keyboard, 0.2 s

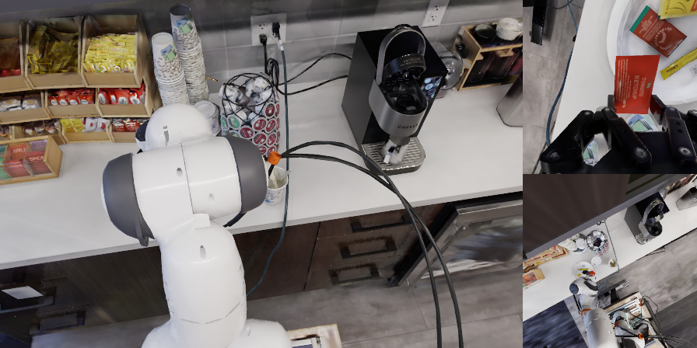R -195 997 644, 20 97 12, -51 -1 86, 47. Camera 1078, -1 81 58, 100 1 0

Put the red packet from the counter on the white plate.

> a17 f3 w2 e8 x39
